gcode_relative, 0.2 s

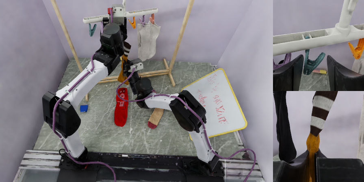R 457 116 283, 78 39 48, 44 -90 1, 4. L 518 158 432, 98 15 14, 15 -99 -1, 44. Camera -126 46 831, 57 0 -82, 4 -100 3

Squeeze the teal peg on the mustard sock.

T1 G91 G1 X-24.3 Y-7.8 Z-2.4 A0.6 B3.1 C2.3 S0.0
T2 G91 G1 X0.0 Y-1.1 Z0.5 A0.0 B0.0 C0.2 S47.3
